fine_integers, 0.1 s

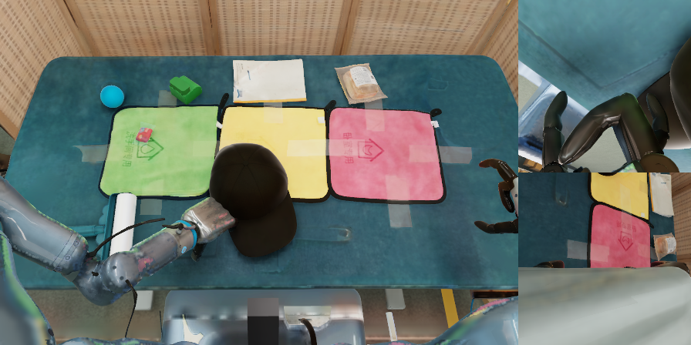R 301 -394 233, 48 51 -71, 83 -1 55, 96, tips -18 78 133, -24 158 136, -35 86 99, -47 84 79, -64 80 72. L 280 110 31, -39 -15 -91, 72 -66 -20, 95, tips 36 76 129, 48 157 129, 46 83 83, 57 81 65, 70 83 52. Camera -5 4 844, 50 1 -87, 1 -100 0
30107,-39404,23325,18716,21826,11813,9595,-1758,7802,13311,-2420,15769,13612,-3477,8596,9853,-4654,8401,7934,-6383,7984,7249,27997,11020,3134,-27600,-12813,6607,9496,3606,7560,12906,4829,15653,12935,4649,8289,8299,5657,8099,6532,7006,8320,5218

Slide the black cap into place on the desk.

30107,-39404,23325,18716,21826,11813,9533,-1758,7802,13311,-2419,15773,13611,-3477,8596,9853,-4654,8401,7934,-6383,7984,7249,27591,10302,3143,-27610,-12751,6617,9500,3607,7558,12907,4829,15655,12934,4649,8289,8299,5657,8099,6532,7006,8320,5218
